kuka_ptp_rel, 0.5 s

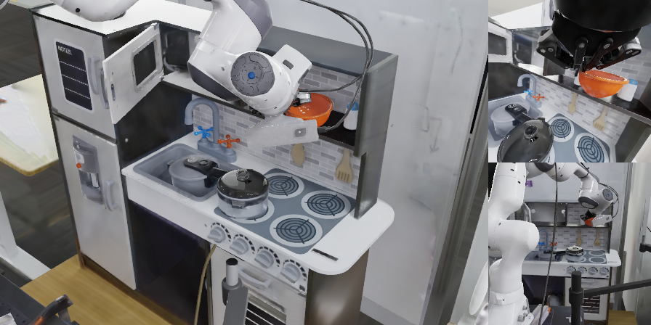R joints -5 30 -32 -100 90 126 -125, 710 -295 260, 78 33 -53, 49 -85 19, 10. Camera -218 -887 778, 68 52 -52, 60 -80 0

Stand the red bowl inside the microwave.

PTP_REL {A1 0.16, A2 -2.00, A3 -0.33, A4 -2.13, A5 -0.74, A6 0.06, A7 -0.49}
GRIP(0.0)
